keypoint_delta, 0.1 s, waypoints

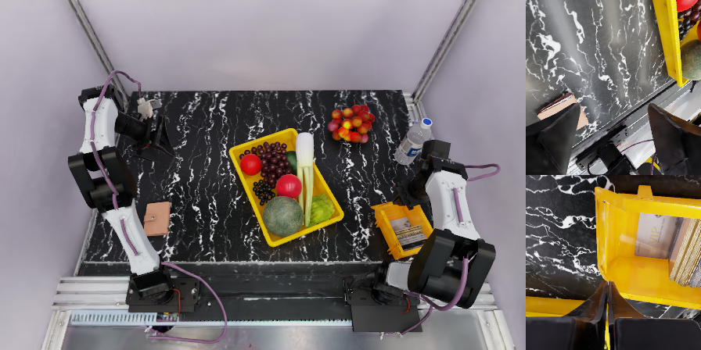R 384 852 406, 16 96 22, 29 16 -94, 0. L -307 801 540, 59 80 10, 81 -58 -12, 71. Camera 963, -1 86 50, 100 1 0

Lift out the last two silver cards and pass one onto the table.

R512517501511501493510499493 L499500501504498498497503500
